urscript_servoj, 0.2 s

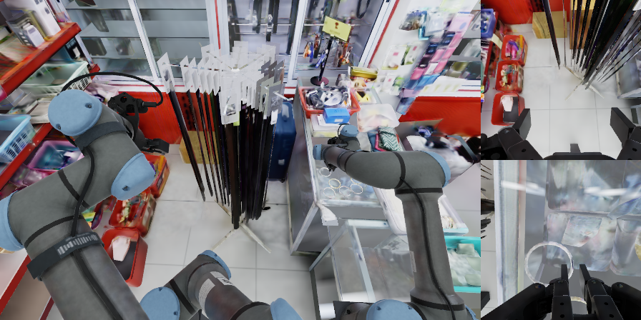R joints -87 -154 -67 -49 90 -3, 781 -403 34, 0 0 -100, 8 -100 0, 15. L joints -45 -53 -110 -84 71 41, 372 370 632, 49 3 -87, -1 -100 -4, 87. Camera -64 76 1142, 63 4 -78, 5 -100 -1
servoj([-1.5224, -2.6840, -1.1765, -0.8500, 1.5747, -0.0500]) # right
rq_move(210) # right
servoj([-0.7894, -0.9292, -1.9175, -1.4606, 1.2409, 0.7194]) # left
rq_move(0) # left

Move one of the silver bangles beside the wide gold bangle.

servoj([-1.5225, -2.6999, -1.1716, -0.8396, 1.5748, -0.0501]) # right
rq_move(211) # right
